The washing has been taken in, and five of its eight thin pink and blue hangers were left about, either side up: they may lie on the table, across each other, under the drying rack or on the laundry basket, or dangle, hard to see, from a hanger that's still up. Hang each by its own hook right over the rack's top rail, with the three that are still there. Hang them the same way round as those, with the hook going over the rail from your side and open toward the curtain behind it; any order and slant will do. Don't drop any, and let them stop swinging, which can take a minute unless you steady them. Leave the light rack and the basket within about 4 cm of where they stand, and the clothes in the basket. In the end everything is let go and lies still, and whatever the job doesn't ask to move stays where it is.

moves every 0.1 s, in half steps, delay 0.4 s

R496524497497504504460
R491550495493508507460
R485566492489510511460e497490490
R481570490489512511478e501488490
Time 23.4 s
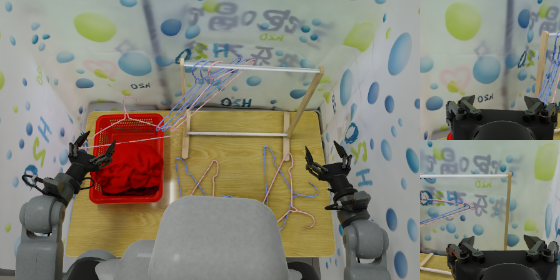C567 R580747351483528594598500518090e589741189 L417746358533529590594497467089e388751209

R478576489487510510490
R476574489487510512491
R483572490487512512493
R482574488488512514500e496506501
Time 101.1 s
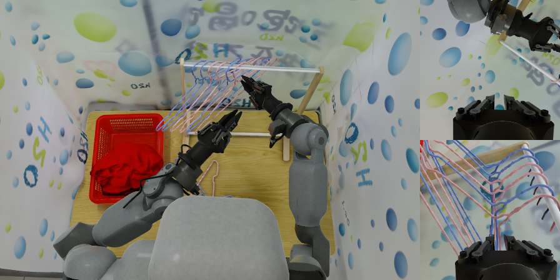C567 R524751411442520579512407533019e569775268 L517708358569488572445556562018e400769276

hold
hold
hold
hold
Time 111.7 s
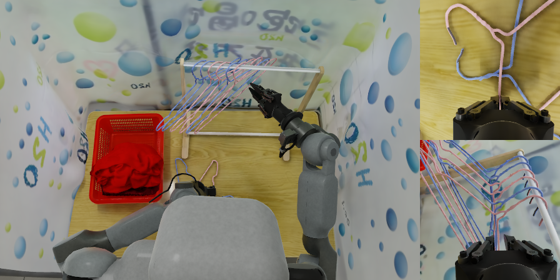C567 R530749402442520579513407533019e573775261 L500837338534589531406534506004e398770270

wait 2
L500480500
L500462498
L508446503499500496496
L511444505497498494496
L518444512492494487496
L528442516485492478496
L525438525483488476496
L526434529482486474496
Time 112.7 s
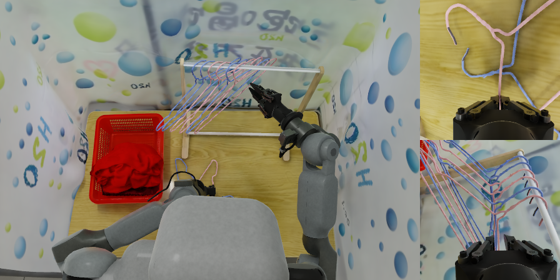C567 R530749402442520579513407533019e573775261 L500831337533590529406534505004e398770270

L528432527480488472496e501494524
L524434527480488472496e497492527
L516438532482488474496
L518440528480488474496
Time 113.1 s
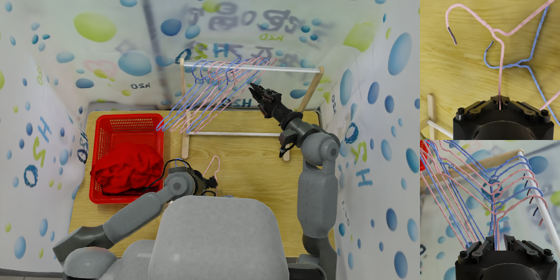C567 R530749402442520579513407533019e573775261 L504821339545587520412547493004e399770272

L518436528478488475496
L518434526478488473496
L514434528478490473496
L514436526478490475496e501492524
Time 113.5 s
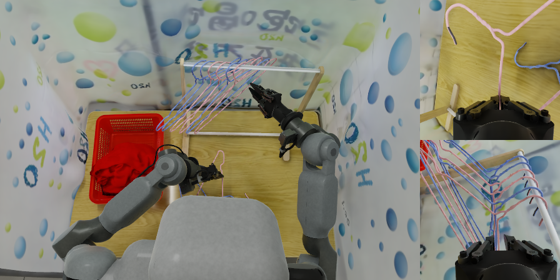C567 R530749402442520579513407533019e573775261 L509808343560579511424561477004e400769276

L512432529478490475496e497490527
L510432527478492475496
R495498476499498506505 L506432527476494475496
R490496453496498513505 L505428526476494475496
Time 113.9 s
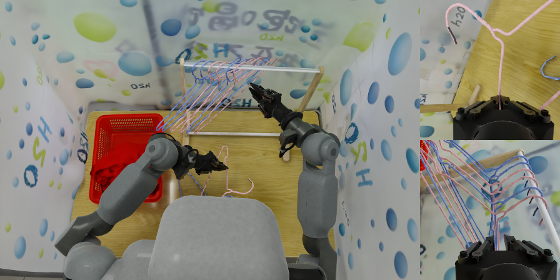C567 R530749402442520579513407533019e573775260 L513795346574567503439569460004e401769279

R488498437494498515509 L502436528479494479496
R485494429494496519507 L501442522481498480496e492484527
R487496433492496519500e502502439 L501450520483498482496e485480526
R487498435492496517506e506498439 L496454519486498486496
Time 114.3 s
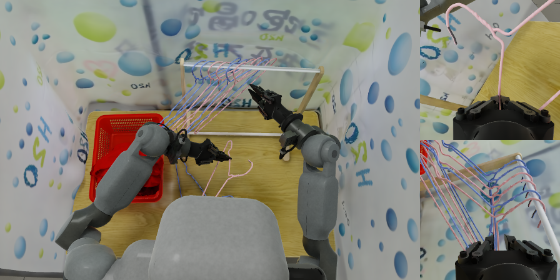C567 R530748400441519578514407533021e573775259 L515783350584554496453570447004e402767283

R487496431492496515505 L498450514484500484496
R487496431492496517500 L496446519483500482496
R487496429492496517500 L495450521486500484496e491482525
R489498429492496519500 L492452519486502486496e486476528
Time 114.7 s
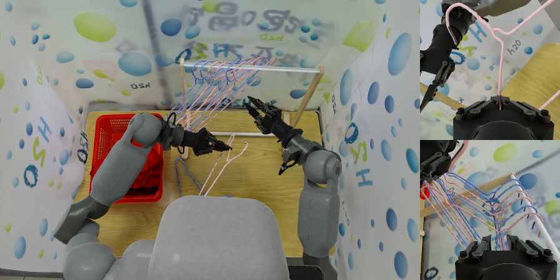C567 R527746387437515576525411538030e572776248 L515771354592539491465568435004e401765288

R491498429492496519500e500484423 L490456517486502488496
R489504429490496517500e504480421 L497476508493502493496
R487508431490496515500 L501492504
R486506441492498515500 L502494500e481484509
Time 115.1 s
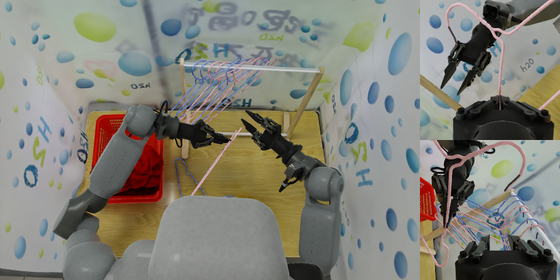C567 R523744371432509573535417544034e571776233 L515759357596525486473562427004e401763292

R491504459494498513500 L502494500e477482509
R488502469495498511500e507480461
R486504474495498509500e513480464 L504496497
R482508472495498507500
